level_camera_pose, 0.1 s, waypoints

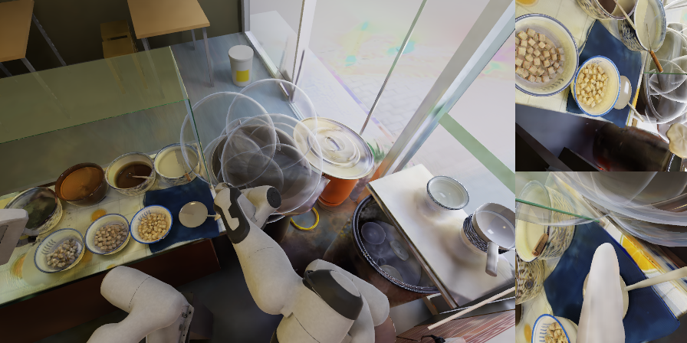R -101 963 503, -58 75 31, 67 66 -33, 12. L -685 806 300, 58 74 34, 57 -67 49, 11. Camera 1219, 1 83 56, 100 -1 0
R475741376442575531567566467012 L329702325558574534557433549011

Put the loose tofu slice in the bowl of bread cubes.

R462741375439573532564569466012 L329701325557575534557434549013
